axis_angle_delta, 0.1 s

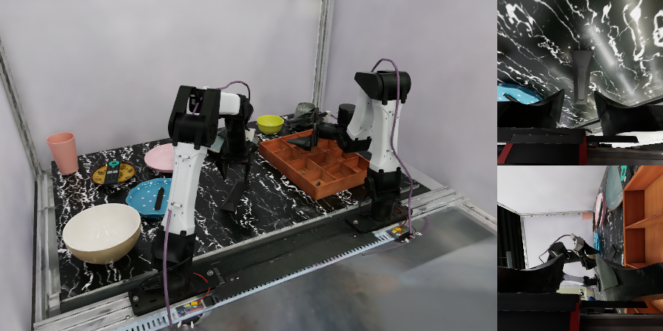R 353 -215 154, 71 71 0, -1 0 -100, 66. L 309 10 63, 16 -14 -98, -65 -76 0, 61. Camera -633 421 705, 78 -37 -51, -44 -90 0

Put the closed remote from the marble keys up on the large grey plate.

right position: 0.0 0.0 -0.2; rotation: 0.11 0.95 -0.28 0.7; gripper: 6.7
left position: -0.4 -0.1 -2.7; rotation: -0.22 0.36 -0.91 0.4; gripper: 6.2
